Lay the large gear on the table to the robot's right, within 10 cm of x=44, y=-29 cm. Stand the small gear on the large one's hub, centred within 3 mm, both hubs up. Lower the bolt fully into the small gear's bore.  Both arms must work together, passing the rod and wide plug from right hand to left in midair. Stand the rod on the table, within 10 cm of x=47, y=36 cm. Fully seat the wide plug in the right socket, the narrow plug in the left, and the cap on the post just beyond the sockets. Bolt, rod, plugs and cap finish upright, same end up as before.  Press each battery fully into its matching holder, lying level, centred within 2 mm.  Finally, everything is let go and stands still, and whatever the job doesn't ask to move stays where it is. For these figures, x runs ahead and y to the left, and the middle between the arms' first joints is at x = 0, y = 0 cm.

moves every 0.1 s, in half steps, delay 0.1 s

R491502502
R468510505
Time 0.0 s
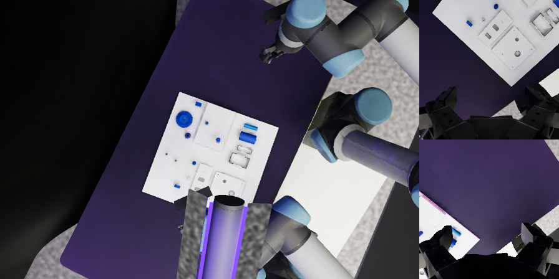C585 R556761334502600499591499542085 L503762218502600497591500541085

R435524509500504500500
R398540509
R365558500500508500500
R340578484500508500500
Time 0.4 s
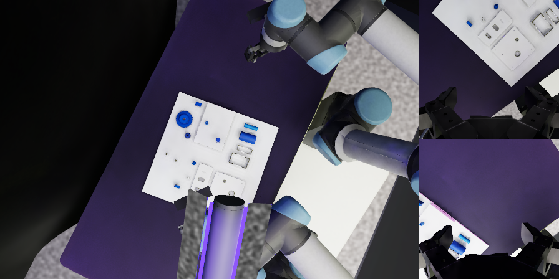C585 R544765335502600499592499540085 L503762218502600497591500541085

R322600460500510500500
R317622437500508500500
R321638411500508502500
R335650389500508502500
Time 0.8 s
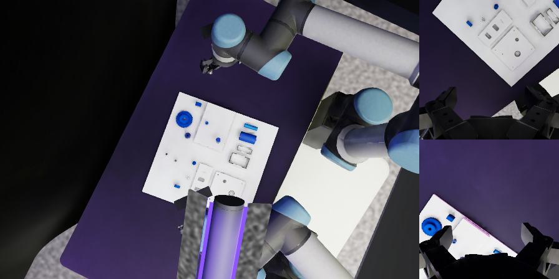C585 R512783328501600500594499535085 L503762218502600497591500541085

R357652375500508500500
R384648373500508500500
R413632381500506500500
R441606402
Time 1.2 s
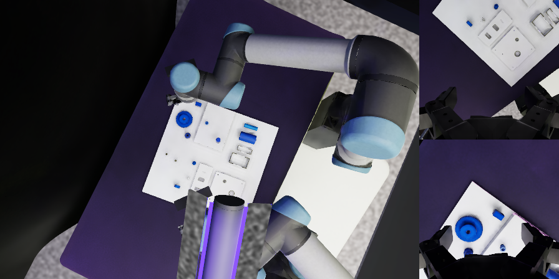C585 R487809307500600500595500530085 L503762218502600497591500541085

R467568436
R488532471
R500510492
R503502497
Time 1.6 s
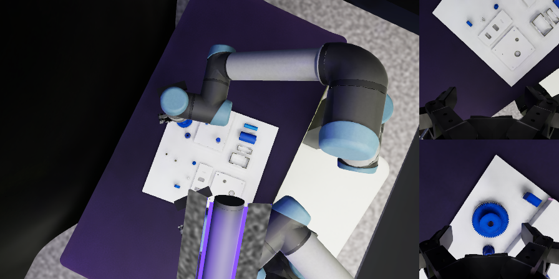C585 R481821297500600500596500529085 L503762218502600497591500541085

R503502497
R503502497
R502502498
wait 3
R504508499500504500463
R507512497500504500463
R509516498500504500464
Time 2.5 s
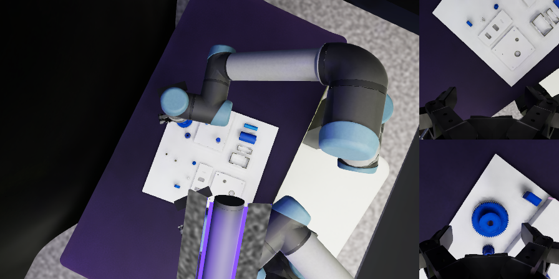C585 R481821297500600500596500528078 L503762218502600497591500541085

R509514498500502500478
R506510499500502500492
R502510498
R500510500
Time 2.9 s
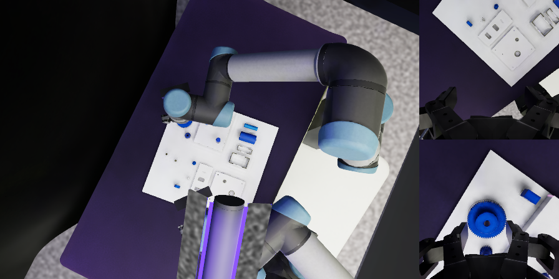C585 R482823296500600500596500527049 L503762218502600497591500541085

R500512500
R500510500
R500510500
R500510502
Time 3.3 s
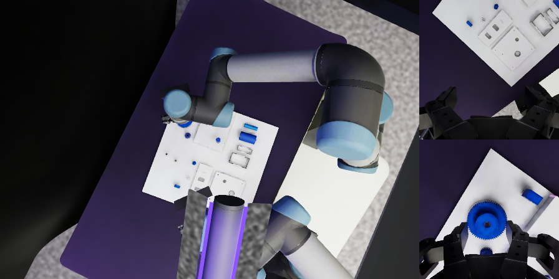C585 R482825296500600500596500527048 L503762218502600497591500541085

R500510502
R500508500
R502508500
R502508500
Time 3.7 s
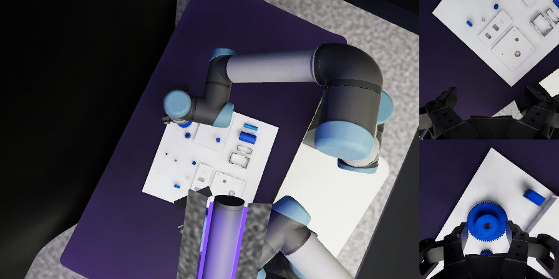C585 R482826296500600500596500527048 L503762218502600497591500541085

R500508502
R500508502
R500508502
R500506502
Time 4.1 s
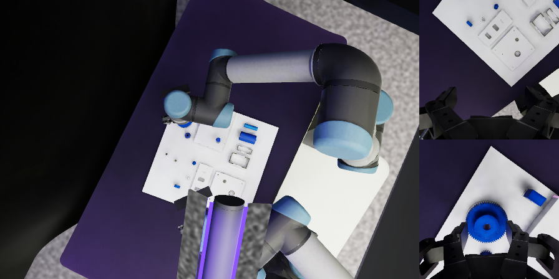C585 R483827296500600500596500527048 L503762218502600497591500541085

R500506502
R500506502
R500508502
R500506502
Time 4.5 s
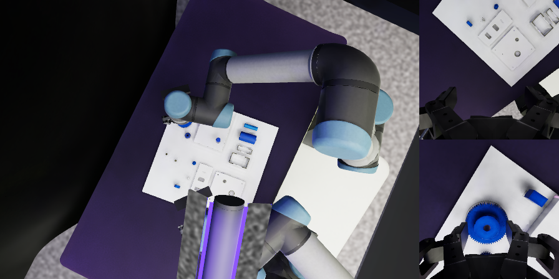C585 R482828296500600500596500527048 L503762218502600497591500541085

R500504502
hold
hold
hold
R500502502500500500460
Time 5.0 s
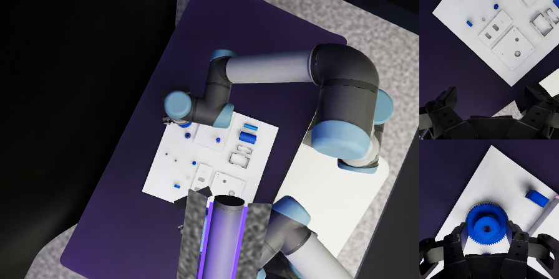C585 R482828296500600500596500527048 L503762218502600497591500541085

R500500502500500500460
R500500500500500500460
R500500500500500500466
R500498500500500500469
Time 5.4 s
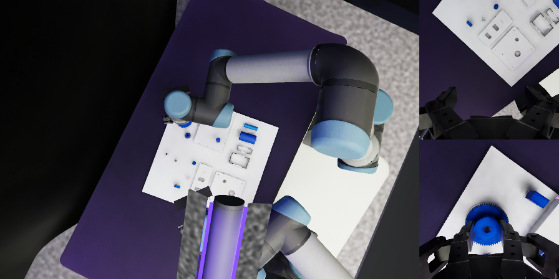C585 R482829296500600500596500527032 L503762218502600497591500541085

R500498500500500500469
R500486500500500500469
R500474500
R500464500
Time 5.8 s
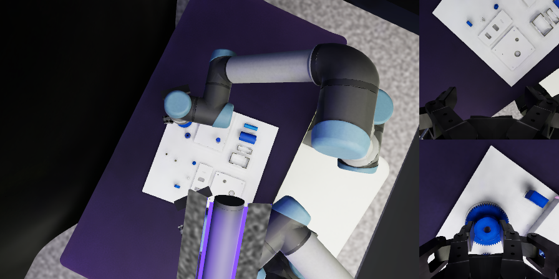C585 R483827296500600500596500527032 L503762218502600497591500541085

R498462500
R498470502
R498470502
R498468502
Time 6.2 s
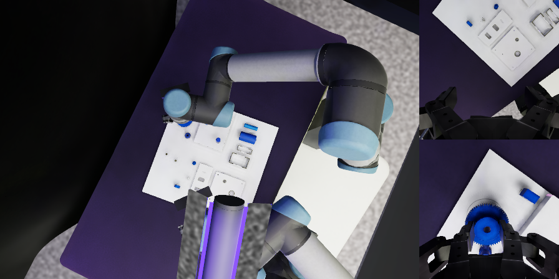C585 R483823296501600500596499527032 L503762218502600497591500541085

R496460499
R496458499
R496468499
R496480499
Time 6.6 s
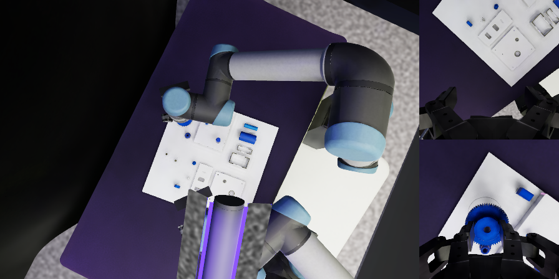C585 R483817296501600500596499527032 L503762218502600497591500541085

R496490499
R498492500
R498492500
R498494500
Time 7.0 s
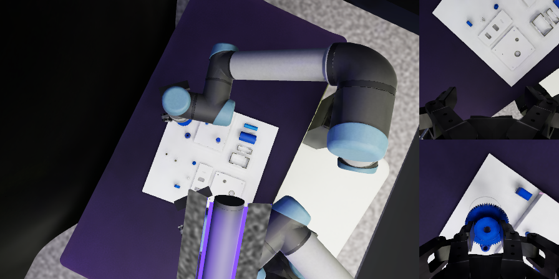C585 R483816296500600500596500527032 L503762218502600497591500541085

hold
hold
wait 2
R513506527
R551520599
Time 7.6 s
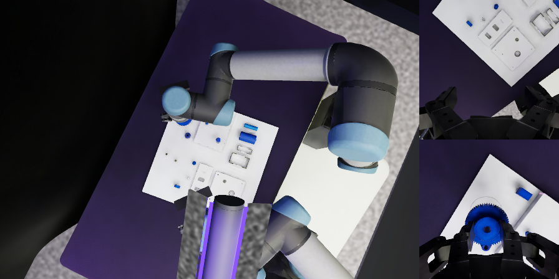C585 R483816296500600500596500527032 L503762218502600497591500541085

R609538681
R665550725
R694552713
R686546662
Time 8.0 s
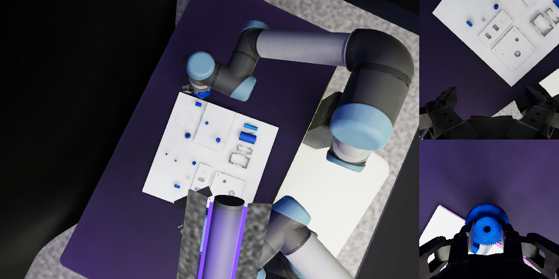C585 R508823331500600500596500527032 L503762218502600497591500541085

R635532598
R567516543
R518506512
hold
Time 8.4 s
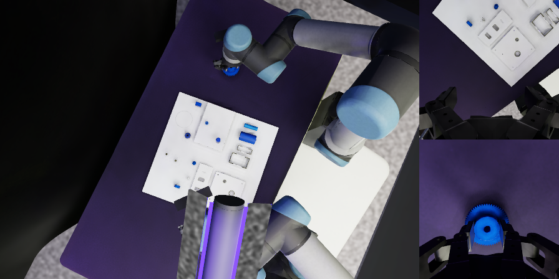C585 R524827343500600500596500527032 L503762218502600497591500541085

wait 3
R500506500
R500516500
R500520500
R500514498
R500506498
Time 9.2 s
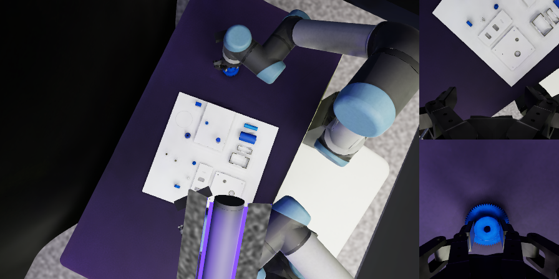C585 R524829344500600500596500527032 L503762218502600497591500541085

hold
hold
hold
R500502498498500500514
R500500498498500500511
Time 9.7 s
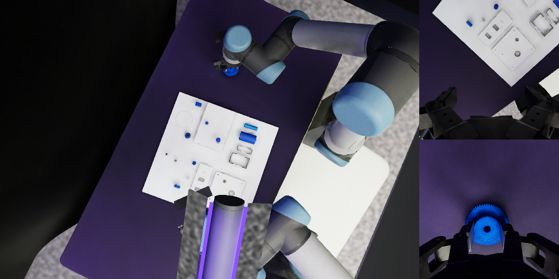C585 R524830344500600500596500527032 L503762218502600497591500541085

R500500500500500500511
R500500502500500500507
R500488502
R500476498
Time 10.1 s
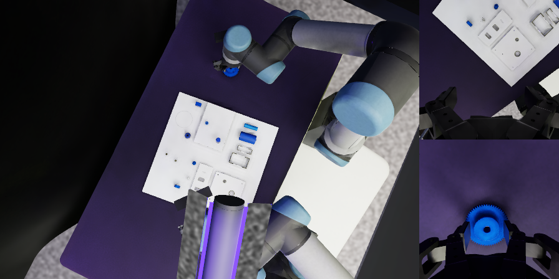C585 R524829343500600499596500527043 L503762218502600497591500541085

R500464500
R500468502
R500474502502500500485
R500482502502500500485
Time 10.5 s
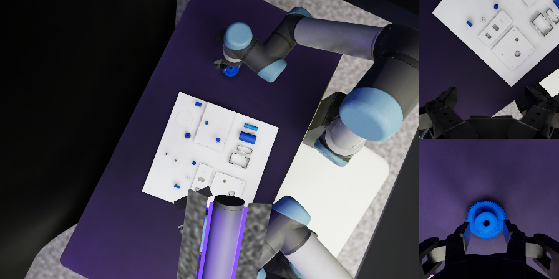C585 R524825343500600499596500527043 L503762218502600497591500541085

R498488502502500500486
R498492502
R498494502
R500496502
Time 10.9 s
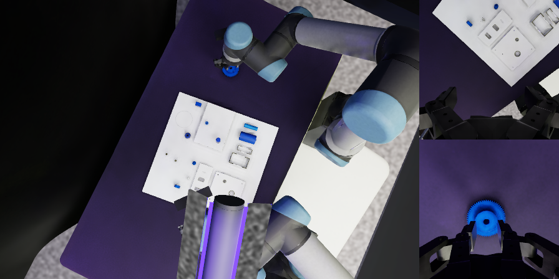C585 R524823343500600500596500527028 L503762218502600497591500541085

R498496502
R498496502
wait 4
R486500489500498500500
R450498457500490500500
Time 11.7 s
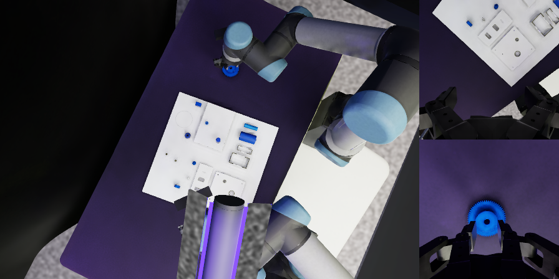C585 R524823343500600500596500527028 L503762218502600497591500541085

R402496405500480500500
R364496350500470500500
R352498303500466500500
R362502272500464498500
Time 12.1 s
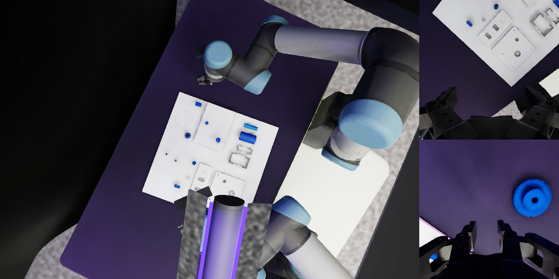C585 R503822321499600500591500542028 L503762218502600497591500541085

R388506266500468498500
R421508293500472498500
R455508357500482500500
R482506433500492500500
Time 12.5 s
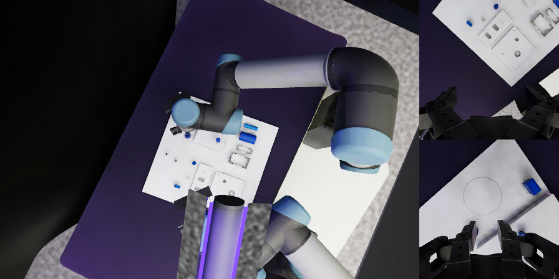C585 R487822287500600500583500556028 L503762218502600497591500541085

R497506483
R502504500
R502504500
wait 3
R500516500
R498538500
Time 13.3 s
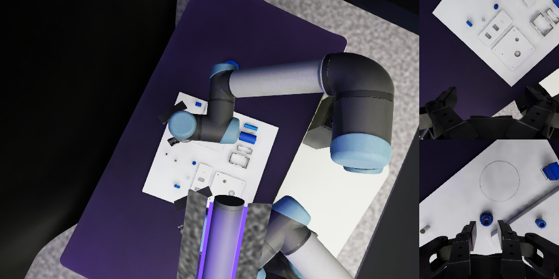C585 R486822281500600500582500558028 L503762218502600497591500541085

R498548502
R498532500
R500512500
hold
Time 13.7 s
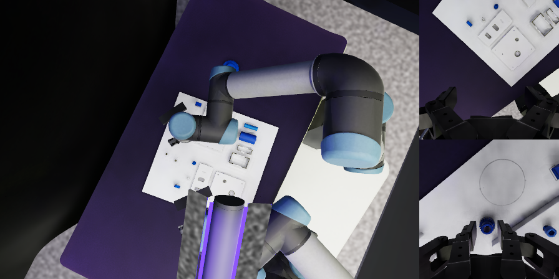C585 R485828281500600500582500557028 L503762218502600497591500541085

hold
hold
R500500500500500500472
R500500500500500500472
R500500500500500500472
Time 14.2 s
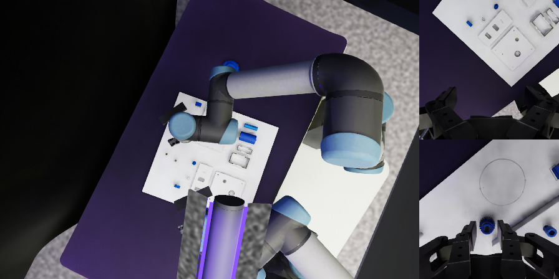C585 R486828281500600500582500557021 L503762218502600497591500541085

R500500500500500500486
R500500500500500500486
R500500500500500500486
R500488500
R500476500
R500466500
R498462500
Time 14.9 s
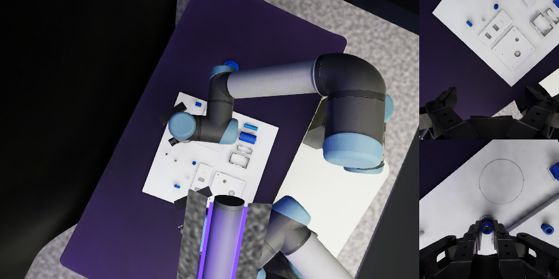C585 R486826281500600500582500557014 L503762218502600497591500541085

R498460500
R498468500
R498482500
R496492499
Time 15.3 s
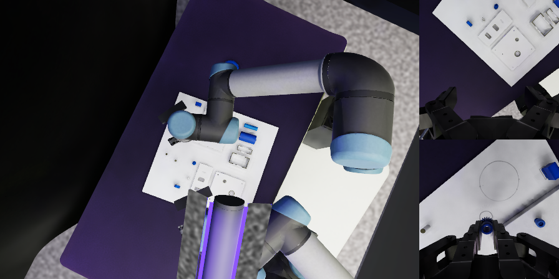C585 R486821281500600500582499557014 L503762218502600497591500541085

R496492499
R496494499
R498494500
R498496500
hold
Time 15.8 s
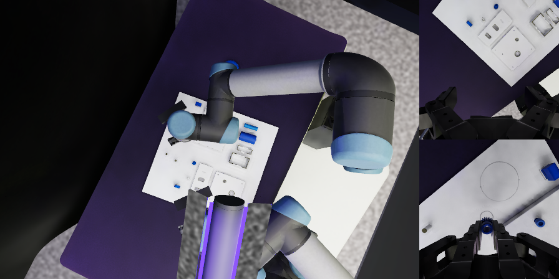C585 R486821281500600500582500557014 L503762218502600497591500541085

hold
hold
R506498522
R524498581
R553498656
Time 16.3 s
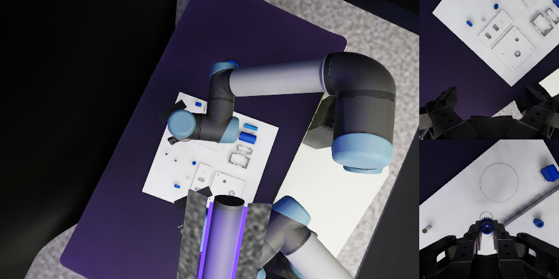C585 R487820285500600500582500558014 L503762218502600497591500541085

R589500715
R622500734
R645504723
R650506687
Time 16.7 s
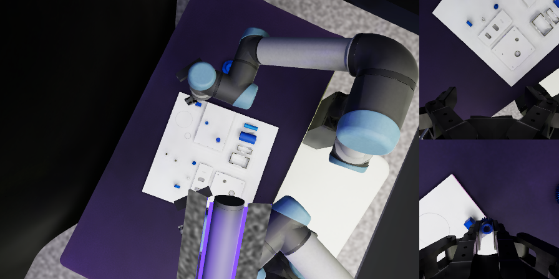C585 R506820324500600500582500558014 L503762218502600497591500541085

R634508639
R593506583
R545504536
R512502509
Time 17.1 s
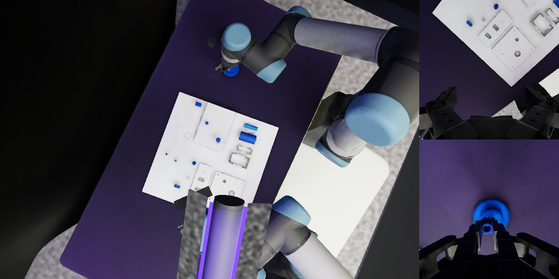C585 R523821343500600500582500558014 L503762218502600497591500541085

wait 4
R502508500
R500520500
R500526500
R500520500
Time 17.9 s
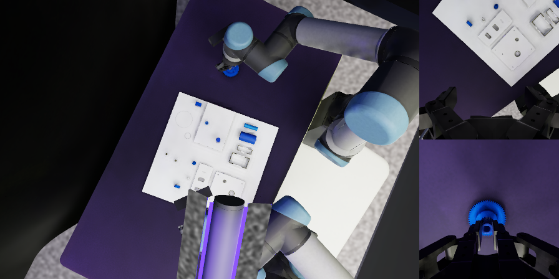C585 R524824343500600501582500557014 L503762218502600497591500541085

R502508500
R502504500
hold
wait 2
R500502498500500500514
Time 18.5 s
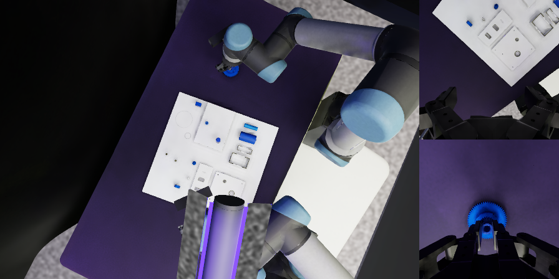C585 R524824343500600501582500558014 L503762218502600497591500541085

R500502498500500500514
R500500500500500500514
R500500500500500500508
R500488500
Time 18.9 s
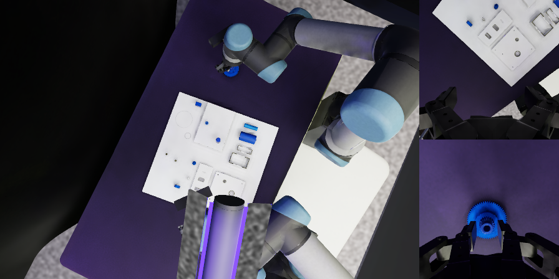C585 R524825343500600500582500558028 L503762218502600497591500541085

R500476500
R500464500
R498468500
R498478502
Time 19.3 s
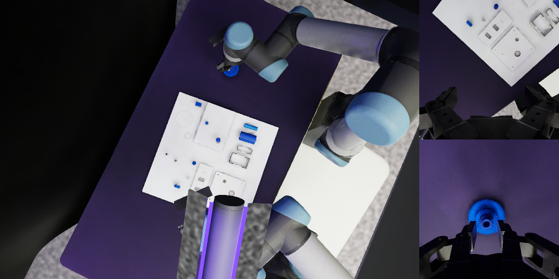C585 R525820343500600500582500557028 L503762218502600497591500541085

R498490502
R498496502
R498496502
R498496502
hold
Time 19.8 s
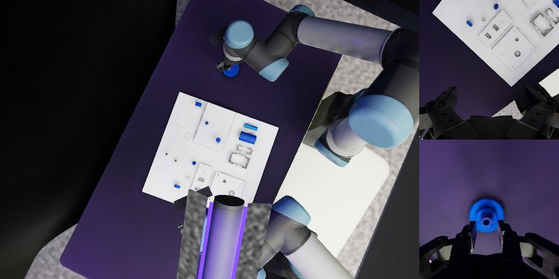C585 R524820343500600500582500557028 L503762218502600497591500541085

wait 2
R495498495
R484500478500504500500
R467500454500510500500
R454502427498516500500
R444502406498520500500
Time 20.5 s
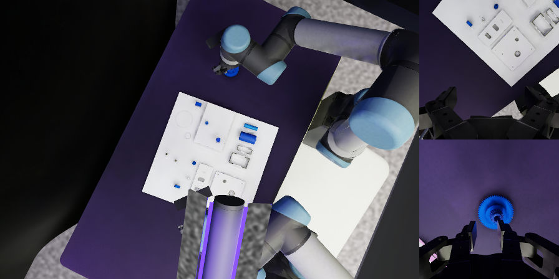C585 R519819337499600500585500553028 L503762218502600497591500541085

R440504387498524500500
R441506375500526498500
R446506368500526498500
R455508368500524498500
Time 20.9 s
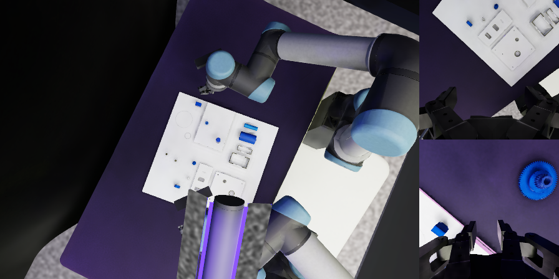C585 R509819315500600500592500539028 L503762218502600497591500541085

R463508376500522500500
R474508390500518500500
R484506413500514500500
R490504443500510498500
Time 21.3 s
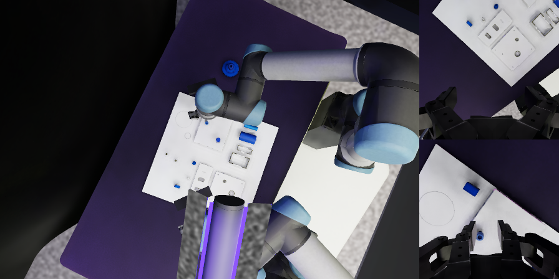C585 R504820297499600500596501529028 L503762218502600497591500541085

R495504474
R499504494
R502504500
R502504500
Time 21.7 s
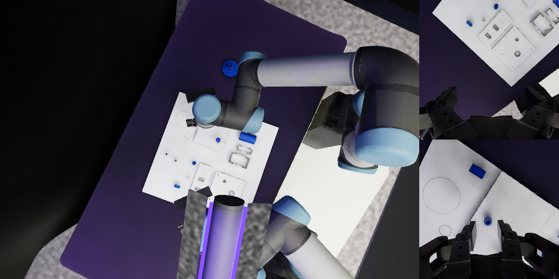C585 R503820292500600500597500526028 L503762218502600497591500541085

R502504500
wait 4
R500514500
R502538500
R502548500
R502532500
R500510500
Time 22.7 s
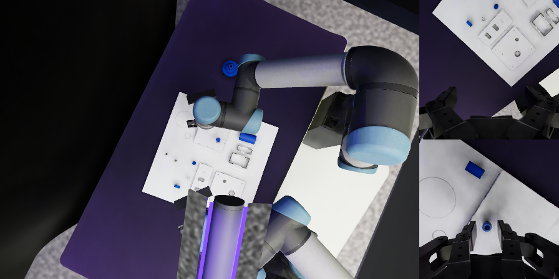C585 R503827292500600500597500526028 L503762218502600497591500541085

hold
hold
hold
R500500500500498500472
R500498500500498500472
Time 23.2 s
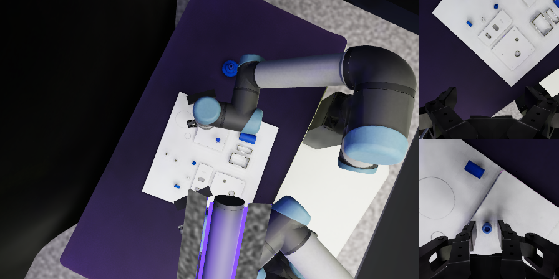C585 R503827292500600500597500526028 L503762218502600497591500541085

R500498500500500500472
R500498500500500500486
R500498500500500502489
R500498500500500502489
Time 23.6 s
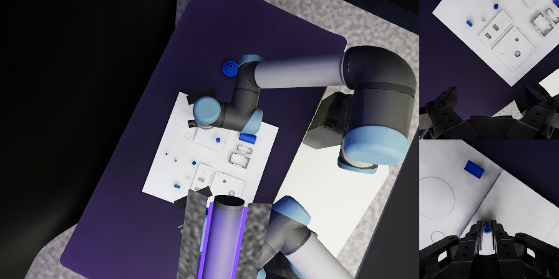C585 R503827292500600500597500526012 L503762218502600497591500541085

R500486500500500500489
R500476500
R500466500
R498464500
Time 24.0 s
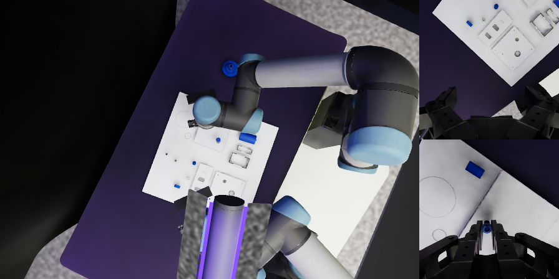C585 R503824292501600500596499526012 L503762218502600497591500541085

R498472500
R498484500
R498496500
hold
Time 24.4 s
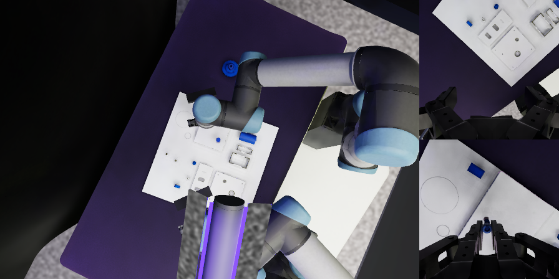C585 R503820292501600500596499526012 L503762218502600497591500541085

hold
R503496525
R517490592
R543486671
R576482727
